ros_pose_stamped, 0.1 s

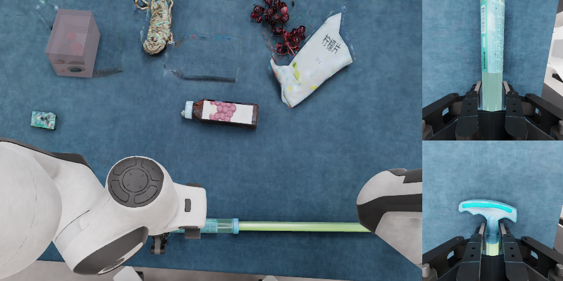R 261 -425 27, 0 0 -100, -100 -6 0, 18. L 233 49 26, 0 0 -100, -100 -6 0, 27. Camera 101 -56 843, 37 3 -93, 7 -100 0
right_pose: {position: {x: 0.2613, y: -0.4251, z: 0.0270}, orientation: {x: 0.729, y: -0.684, z: -0.001, w: 0.001}}
right_gripper: {position: 0.0176}
left_pose: {position: {x: 0.2327, y: 0.0491, z: 0.0256}, orientation: {x: -0.728, y: 0.686, z: -0.001, w: 0.001}}
left_gripper: {position: 0.0267}

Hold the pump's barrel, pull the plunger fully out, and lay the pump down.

right_pose: {position: {x: 0.2622, y: -0.4283, z: 0.0270}, orientation: {x: 0.731, y: -0.682, z: 0.002, w: 0.001}}
right_gripper: {position: 0.0000}
left_pose: {position: {x: 0.2333, y: 0.0518, z: 0.0254}, orientation: {x: -0.728, y: 0.685, z: -0.001, w: 0.003}}
left_gripper: {position: 0.0000}
